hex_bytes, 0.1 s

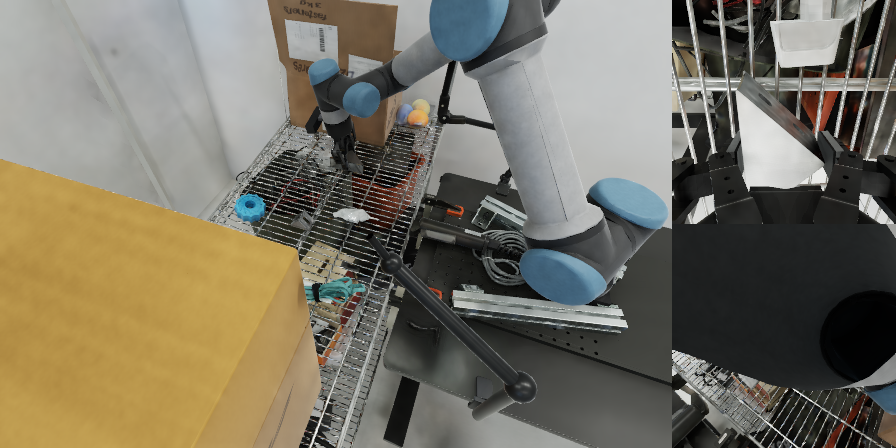R 29 726 867, 23 97 1, 32 -9 94, 52. Camera 770, -1 77 64, 100 1 0

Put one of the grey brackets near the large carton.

7F88087DA800800800DA9
